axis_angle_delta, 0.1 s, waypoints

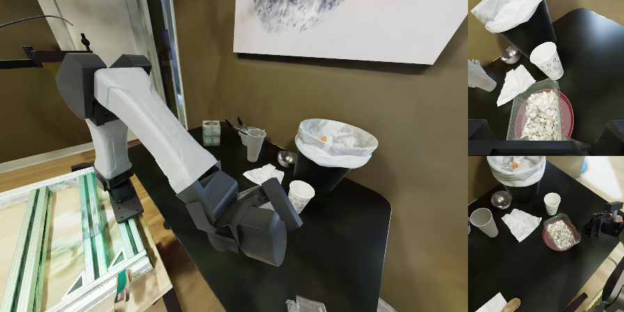R 262 -341 145, 87 7 -49, -18 -88 -45, 48. Camera 34 -481 514, 57 60 -56, 76 -65 6

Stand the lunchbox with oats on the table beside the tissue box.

position: -0.4 -0.9 -2.0; rotation: 0.97 -0.24 0.03 2.2; gripper: 4.8
